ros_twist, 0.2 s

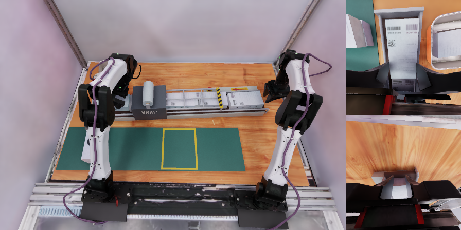R 471 -410 57, -1 -15 -99, -100 -8 2, 36. L 419 323 75, -8 56 -82, 100 6 -6, 79. Camera -111 20 855, 50 4 -86, 5 -100 -2

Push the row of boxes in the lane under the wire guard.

right_twist: {linear: {x: 0.000, y: 0.000, z: 0.000}, angular: {x: 0.00, y: 0.00, z: 0.00}}
right_gripper: {position: 0.036}
left_twist: {linear: {x: 0.018, y: 0.012, z: 0.099}, angular: {x: -0.01, y: -0.06, z: -0.21}}
left_gripper: {position: 0.067}
